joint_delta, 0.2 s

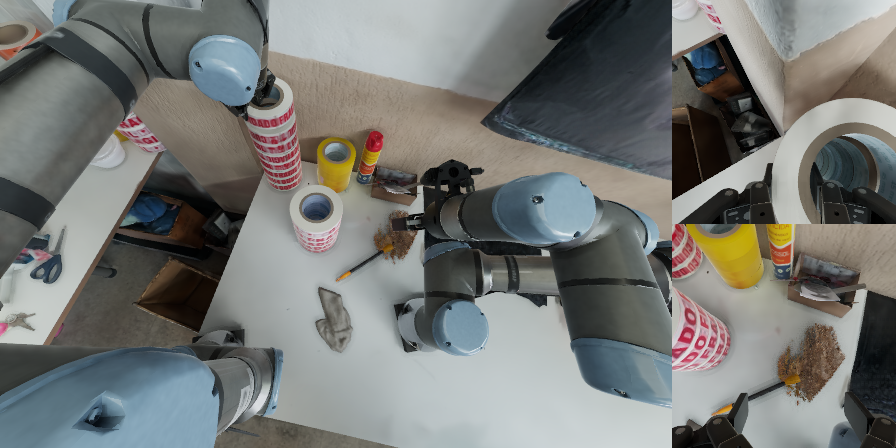R joints -17 -29 -132 -102 71 72, 249 -247 270, 34 0 -94, 0 -100 0, 87. L joints -102 -97 -88 -72 106 -50, 574 123 336, 27 22 -94, 64 -77 0, 36. Camera 77 7 751, 37 -12 -92, -15 -99 7

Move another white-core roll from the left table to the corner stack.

R500500500500500500499 L501499478522499500464
